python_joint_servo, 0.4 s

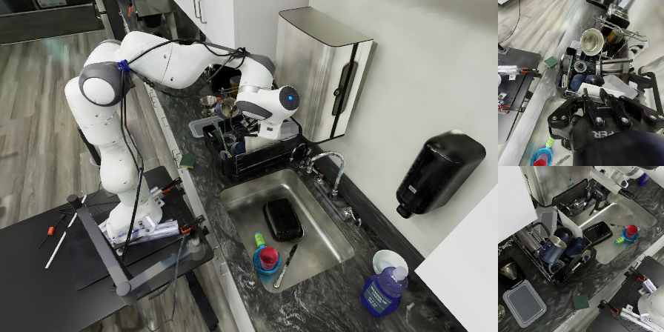R joints -16 -1 -9 -119 40 101 41, 507 -58 479, 9 65 -75, 98 9 20, 34. Camera 8 -813 1172, 37 59 -71, 85 -53 0
arm.servo_j([-0.271, -0.023, -0.158, -2.083, 0.693, 1.764, 0.707])
arm.gripper.move(0.034)

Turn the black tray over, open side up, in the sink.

arm.servo_j([-0.349, 0.151, -0.217, -2.004, 0.603, 1.798, 0.216])
